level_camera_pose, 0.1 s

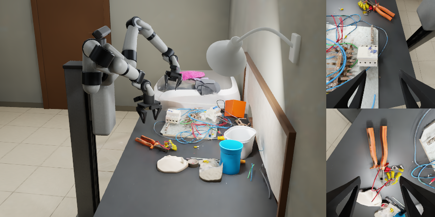R -69 671 1677, 2 100 -1, 77 -1 63, 70. L 46 612 2049, -25 70 -67, -97 -14 21, 59. Camera 803, 0 34 94, 100 0 0
R483668669502600499577499563070 L511653762475570433403486521059

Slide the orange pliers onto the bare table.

R482668669501600499578500563072 L511653762475570433403486521060
